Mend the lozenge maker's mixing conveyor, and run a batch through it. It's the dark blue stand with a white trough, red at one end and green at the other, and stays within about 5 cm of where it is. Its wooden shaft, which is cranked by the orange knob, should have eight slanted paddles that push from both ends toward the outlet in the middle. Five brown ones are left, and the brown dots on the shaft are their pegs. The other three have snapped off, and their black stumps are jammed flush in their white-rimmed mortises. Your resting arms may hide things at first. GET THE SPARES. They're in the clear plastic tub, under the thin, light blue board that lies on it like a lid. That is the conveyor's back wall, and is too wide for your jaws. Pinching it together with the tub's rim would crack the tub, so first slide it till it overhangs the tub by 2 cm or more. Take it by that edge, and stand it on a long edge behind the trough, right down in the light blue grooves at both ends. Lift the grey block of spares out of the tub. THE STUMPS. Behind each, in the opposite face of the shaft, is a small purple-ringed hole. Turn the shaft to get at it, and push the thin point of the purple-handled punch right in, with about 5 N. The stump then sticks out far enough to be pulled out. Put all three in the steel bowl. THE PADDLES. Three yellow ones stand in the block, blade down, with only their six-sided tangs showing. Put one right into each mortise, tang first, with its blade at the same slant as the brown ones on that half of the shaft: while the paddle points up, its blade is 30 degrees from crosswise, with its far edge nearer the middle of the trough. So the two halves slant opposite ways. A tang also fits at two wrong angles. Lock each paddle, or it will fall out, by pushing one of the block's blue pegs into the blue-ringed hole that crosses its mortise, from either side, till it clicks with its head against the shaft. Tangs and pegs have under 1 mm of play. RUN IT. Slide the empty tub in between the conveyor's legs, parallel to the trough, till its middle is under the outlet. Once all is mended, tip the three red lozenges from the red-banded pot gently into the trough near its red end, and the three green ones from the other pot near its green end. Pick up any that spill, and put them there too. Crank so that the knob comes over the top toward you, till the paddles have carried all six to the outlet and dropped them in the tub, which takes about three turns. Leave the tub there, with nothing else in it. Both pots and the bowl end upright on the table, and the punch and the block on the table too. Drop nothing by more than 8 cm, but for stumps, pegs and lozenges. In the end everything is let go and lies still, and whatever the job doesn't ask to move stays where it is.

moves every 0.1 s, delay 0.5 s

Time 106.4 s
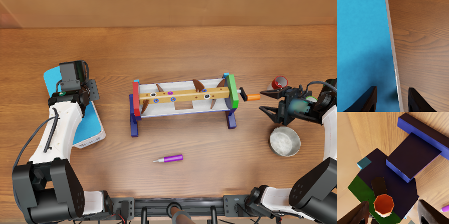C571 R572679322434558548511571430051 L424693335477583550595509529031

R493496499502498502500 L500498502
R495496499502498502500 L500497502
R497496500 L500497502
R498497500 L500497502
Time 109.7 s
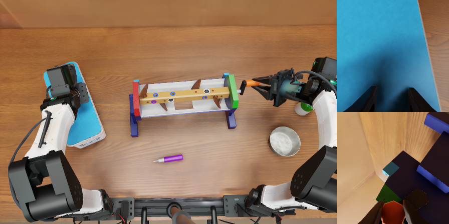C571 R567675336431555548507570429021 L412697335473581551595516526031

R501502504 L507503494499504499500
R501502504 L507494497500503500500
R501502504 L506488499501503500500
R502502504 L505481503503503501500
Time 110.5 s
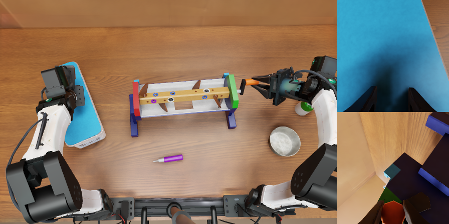C571 R567675336431554548507571429021 L411697333474582550596520518031

R502501502 L508490498501503500500
L508492496500503499500
L508492495500503499500
L507490498
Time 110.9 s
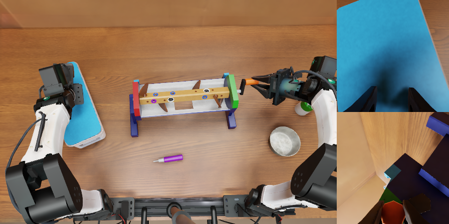C571 R567675337431554548507571430021 L411693334473581551596520518031

L507489501502503500500
L506489502503503500500
L506489503503502500500
L506489503503503500500
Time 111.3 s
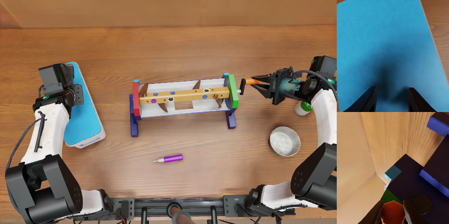C571 R567675337431554548507571430021 L411695332474584548597520517031

L506489503503503500500
L505491502503502500500
L503494501
L503498501
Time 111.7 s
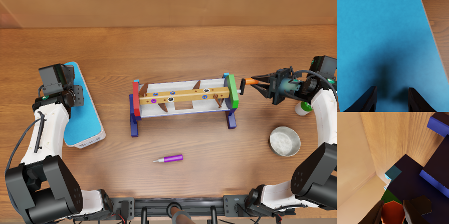C571 R567675337431554548507571430021 L411694331475584547597520517031

L502500501
L502501501
hold
hold
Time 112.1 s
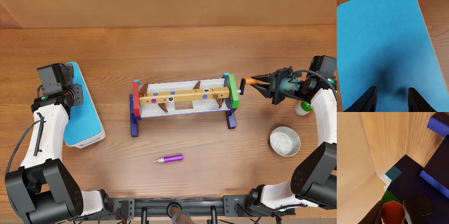C571 R567675337431554548507571430021 L412692332475583549597519517031

hold
hold
R500500500500500500525 L508508501499498498500
R500500500500500500525 L514514502499497497500
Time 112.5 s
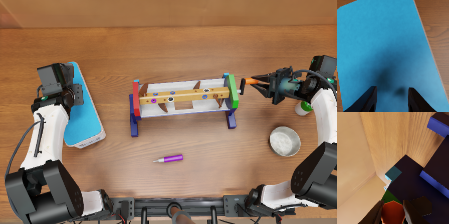C571 R567675337431554548507571430021 L412691332475583550597519516031

R500500500500500500515 L517519502498495496500
L514524499497493495500
L506525494495493496500
L504524494495493497500
L504523494495493498500
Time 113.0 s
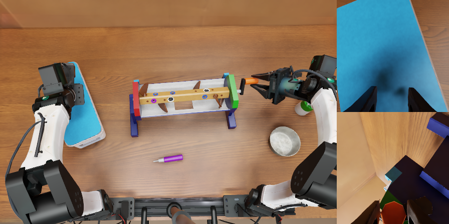C571 R567675338432555548507570429045 L415691333477582552597518515031

L506523495496493498500
L505522496496493498500
L502522494495493498500
L501522494496494499500
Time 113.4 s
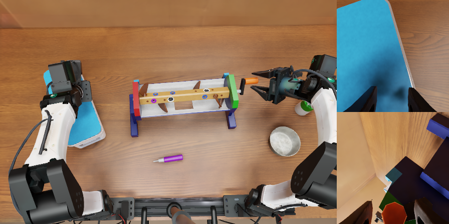C571 R567675338432555548507570429045 L419692335479582553597514517031

L500519496497494500500
L500518495497495500500
L498520492495495500500
L497521491495495500500
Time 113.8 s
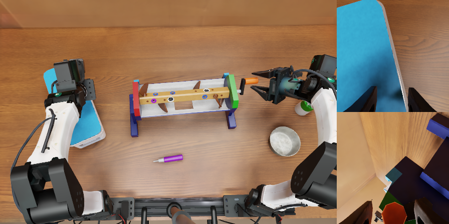C571 R567675338432555548507570429045 L423692337479582554597512520031

L496521491494496500500
L497521490494496500500
L496521490494496500500
L497519491495497500500
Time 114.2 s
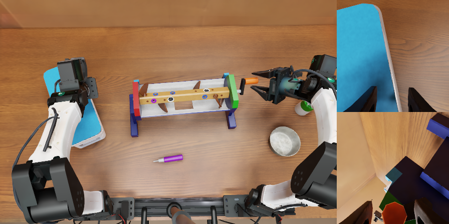C571 R567675338432555548507570429045 L424691339478580556597511522031

L498513494496498500500
L499506497
L499502499
hold
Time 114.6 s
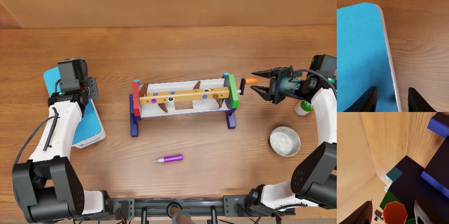C571 R567675338432555548507571429045 L423692338478581555597511523031

hold
hold
L500503499
L500505498
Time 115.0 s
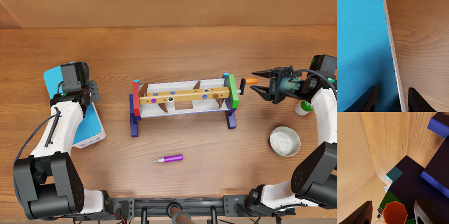C571 R567675338431555548507571430045 L423696336476583551596512525031

L500507498
L500507499
L500507500
L500506500
L500509498
L500500500500500500500
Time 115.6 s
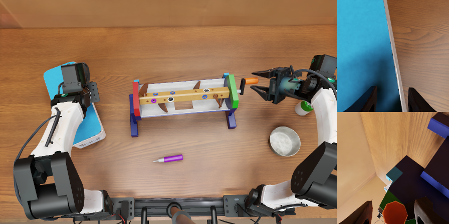C571 R567675338431555548507571430045 L423698336476583550596512525031

L500500500
hold
hold
L494496502500499500500
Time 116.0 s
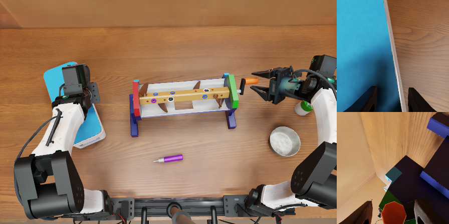C571 R567675338431555548507571429045 L423698336476582552596512526031

L487491504501497500500
L487494499
L485497494500498500500
L488499494
L489501494
L488502493
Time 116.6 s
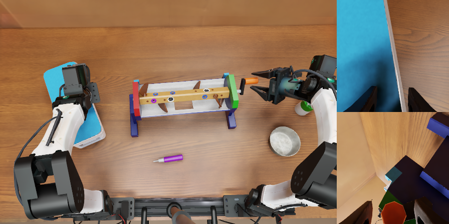C571 R567675338431555548507571429045 L422698336476582552596512526031

L486503492498502501500
L486503490497504502500
L487502490497504502500
L487503490497504503500
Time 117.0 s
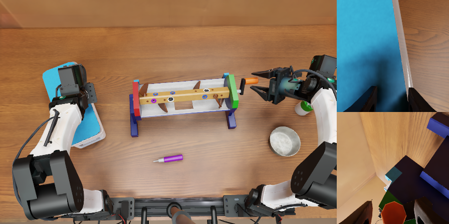C571 R567675338431555548507571429045 L420698335475582551595512528031

L487504490497505504500
L488503490496505504500
L489504490496506504500
L490504490496508505500
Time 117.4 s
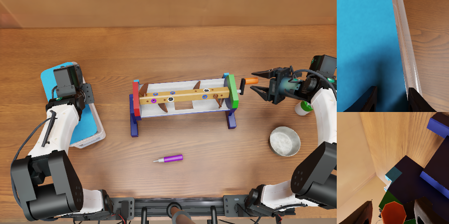C571 R567675338431555548507571429045 L417698335475582552596513526031

L493504491496506503500
L495503492497504502500
L496502492498503501500
L496502492
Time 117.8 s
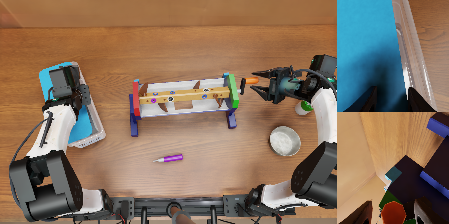C571 R567675338431555548507571429045 L415699334475582552596515521031

L500500500500500500500
hold
hold
hold
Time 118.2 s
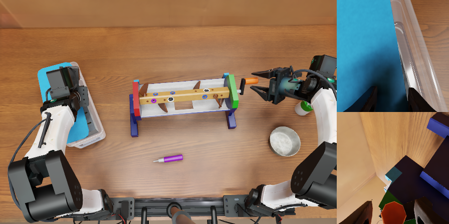C571 R567675338431555548507571429045 L414699334475582552597519516031

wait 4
L497500498
L495500496
L493500495
L491501493
L489501492
L488501491
L491501492
L494501493
L496501495
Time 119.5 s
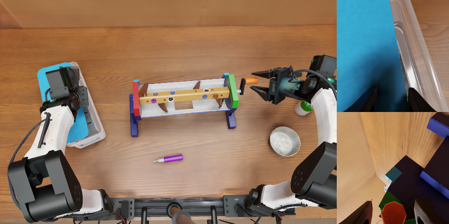C571 R567675338431555548507571429045 L414699334476582552597519516031

L496501495
L500500500500500500500
hold
hold
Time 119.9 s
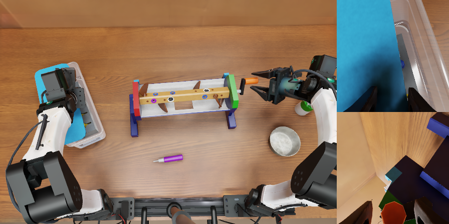C571 R567675338431555548507571429045 L411699333475582552597518517031

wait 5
L500476506503500500500
L500452512505500500500
L492443523513494492500
L482436537523487485500
L477441536528484478500
L481449532528485473500
L484468522527487466500
L486481514527488461500
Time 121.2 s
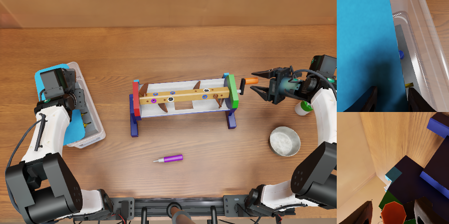C571 R567675338431555548507571429045 L411695332477584548597517518031

L481487507530489454500
L482492500532491448500
L481497493533493443500
L483497488534496440500
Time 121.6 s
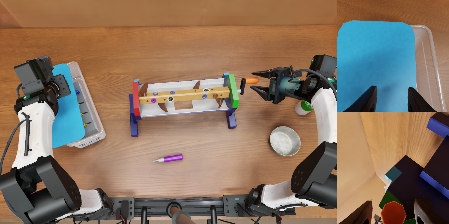C571 R567675338431555548507571429045 L401683338482575564592489539031

L488502483531500442500
L493507480526504445500
L499515476519508452505
L500519474513510458505
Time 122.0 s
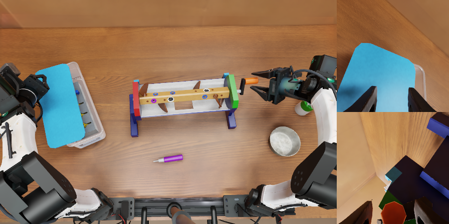C571 R567675338431555548507571429045 L388680338491555583573447543031

L500530468509512464508
L499538463508514469505
L506543475505513478500
L515544489502512484500
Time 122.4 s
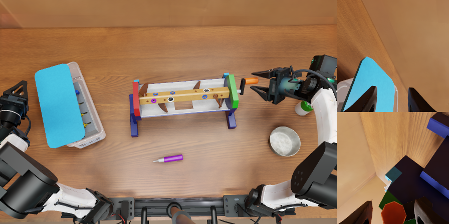C571 R567675338431555548507571429045 L376682331502519598532407517033

L517525500501510491500
L513510502500508495500
L509499503501506499500
L508497503501506501500
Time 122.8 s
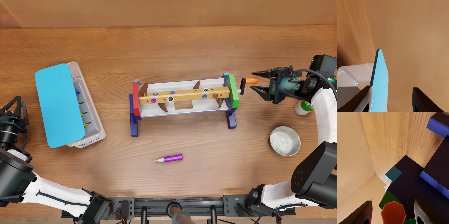C571 R567675338431555548507571429045 L371694320509505599506400505040

L507497503501505501500
L507497503501505501500
L505497503501504502500
L504497503501503502500
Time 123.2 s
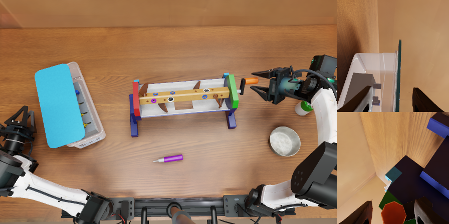C571 R567675338431555548507571429045 L373701319514504599497400505040

L501497503
L499497502
L498498502
L497498501
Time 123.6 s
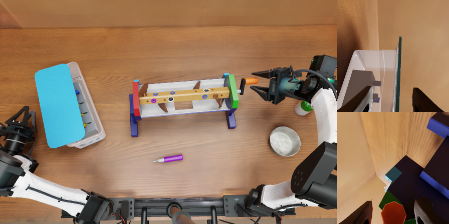C571 R567675338431555548507571429045 L375701319516504599497400504040

L497498501
L497498501
L498498501
hold
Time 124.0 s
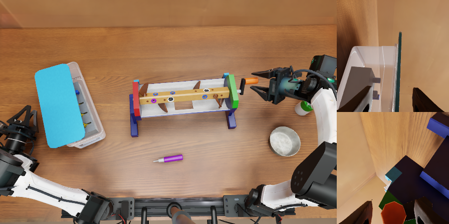C571 R567675338431555548507571429045 L376701319518504598497400504040

hold
hold
L500493510501506502500
L502487520502512504500
L509488522503513504500
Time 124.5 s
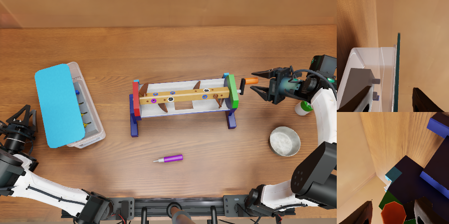C571 R567675338431555548507571429045 L375700320518503598498400504040

L517494517502511502500
L515502508500507498500
L514507504498503496500
L513509502498501495500
L514510502498501495500
L514512500497500494500
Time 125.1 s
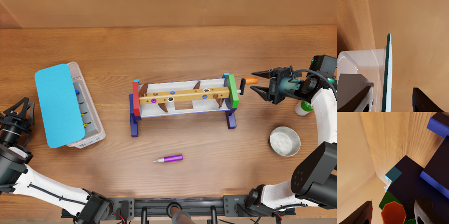C571 R567675338431555548507571429045 L376696326529502596504400501040

L513515498495499492500
L512515499496498493495
L511512501496497494495
L510511503497497494500
